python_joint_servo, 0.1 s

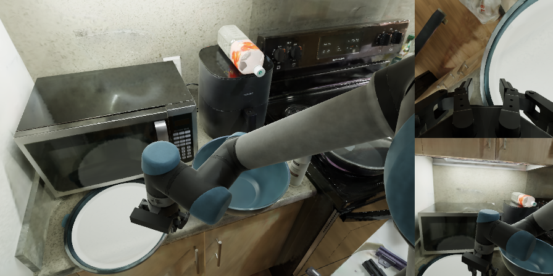R joints -160 -67 114 -141 -89 -110, 477 318 46, 7 5 -100, 77 64 9, 40. Camera 124 418 683, 61 -42 -67, -57 -82 0
arm.servo_j([-2.800, -1.178, 1.982, -2.465, -1.545, -1.922])
arm.gripper.move(0.040)

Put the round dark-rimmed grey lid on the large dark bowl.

arm.servo_j([-2.798, -1.149, 1.992, -2.497, -1.546, -1.919])
